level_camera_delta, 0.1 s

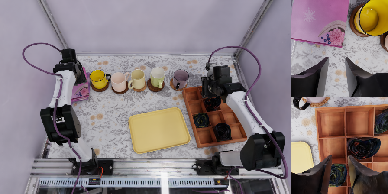R 303 808 514, -7 78 63, 99 -1 11, 32. L -355 800 578, -21 83 52, 94 2 35, 31. Camera 976, -1 86 52, 100 1 0

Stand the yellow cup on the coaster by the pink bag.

R500500500500500500500 L496499485498503500501
